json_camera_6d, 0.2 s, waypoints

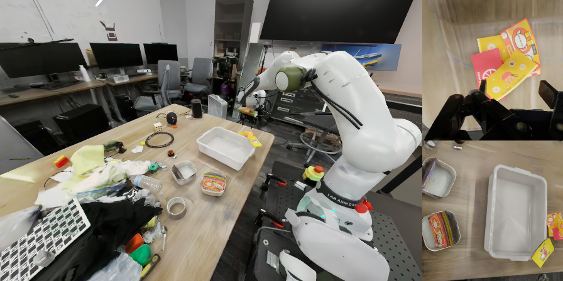R 297 -117 1147, -5 81 59, -76 -41 50, 74. Camera 657, 3 -81 -59
{"arm": {"position": [0.297, -0.117, 1.147], "rotation": [-0.643, 0.426, -0.636, -0.764, -0.406, 0.501], "gripper": 0.074}}

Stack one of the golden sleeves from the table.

{"arm": {"position": [0.303, -0.078, 1.195], "rotation": [-0.992, 0.045, -0.116, -0.120, -0.583, 0.803], "gripper": 0.074}}
